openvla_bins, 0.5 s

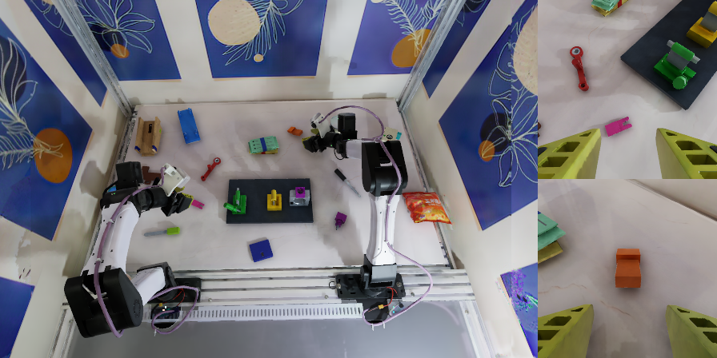R 156 -169 1159, -66 -24 71, 64 -67 38, 53. L -257 45 913, 54 -7 84, 68 63 -39, 41. Camera 949, -2 -51 -86

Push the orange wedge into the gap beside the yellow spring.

117 123 140 127 127 127 145 128 128 128 128 128 128 115
